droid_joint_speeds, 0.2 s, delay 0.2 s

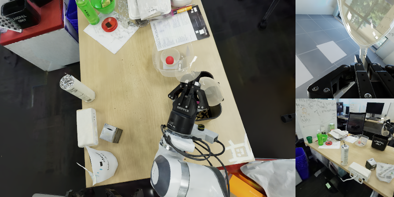R joints -94 48 53 -133 142 104 130, 598 -331 341, 89 -31 33, 43 79 -44, 9. Camera 386 -284 825, 29 17 -94, 3 -99 -17

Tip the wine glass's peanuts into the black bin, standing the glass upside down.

[0.00, 0.00, 0.00, 0.01, 0.01, 0.01, 0.02, 1.00]
